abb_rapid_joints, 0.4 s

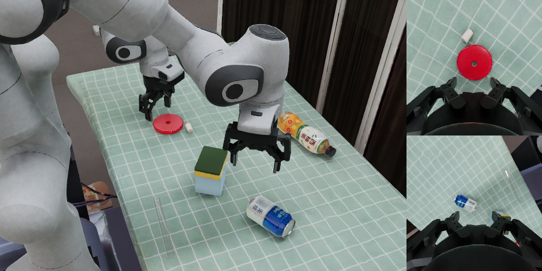R joints -13 -8 17 -144 4 137 82, 449 -215 200, 0 0 -100, -81 58 0, 85. L joints 27 7 -19 -164 12 171 6, 353 275 36, 1 -1 -100, -82 -57 0, 85. Camera 77 -880 901, 27 73 -63, 94 -35 0
T_ROB_R: MoveAbsJ [-12.6,-8.3,17.2,-144.4,3.5,136.6,82.3], vmax, fine, tool0;
T_ROB_R: g_MoveTo 84.6;
T_ROB_L: MoveAbsJ [27.1,7.3,-19.3,-163.5,12.1,170.9,6.4], vmax, fine, tool0;
T_ROB_L: g_MoveTo 84.8;

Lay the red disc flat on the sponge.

T_ROB_R: g_MoveTo 85.0;
T_ROB_L: MoveAbsJ [28.7,4.6,-21.2,-165.3,8.8,169.5,10.1], vmax, fine, tool0;
T_ROB_L: g_MoveTo 85.0;
